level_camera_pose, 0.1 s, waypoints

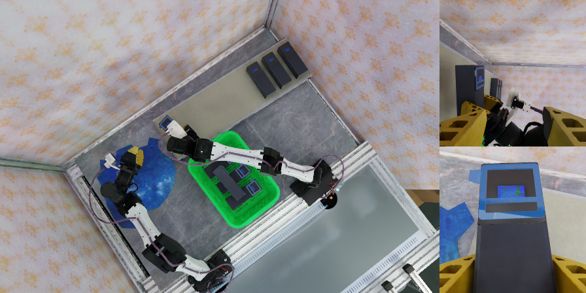R -170 1305 220, -43 76 48, 70 -5 71, 56. L -317 1199 138, 38 4 92, -1 -100 5, 51. Camera 1424, 0 99 13, 100 0 0
R457826305457576548570495571056 L421800285538504592499400505051

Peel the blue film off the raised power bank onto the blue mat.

R456823307455572553573496568014 L421800284538505592500400505052
